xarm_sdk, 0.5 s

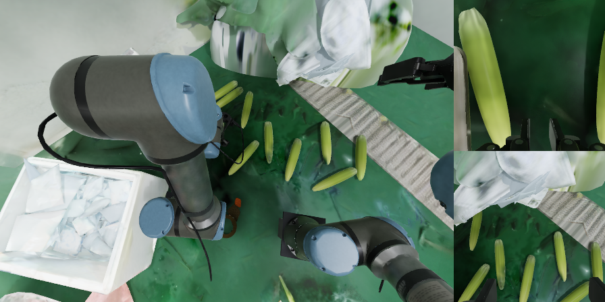R 377 -300 672, 48 2 -88, 1 -100 -2, 88. L 374 160 146, 0 0 -100, -48 -88 0, 22. Camera 77 4 1003, 28 12 -95, 16 -98 -8
right.set_servo_cartesian([376.9, -299.6, 671.9, -178.7, -28.7, 0.1])
right.set_gripper_position(850)
left.set_servo_cartesian([373.6, 160.4, 145.9, 179.9, 0.3, -28.7])
left.set_gripper_position(213)

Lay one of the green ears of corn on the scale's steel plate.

left.set_servo_cartesian([422.7, 170.5, 131.9, 178.5, 6.6, -25.6])
left.set_gripper_position(211)
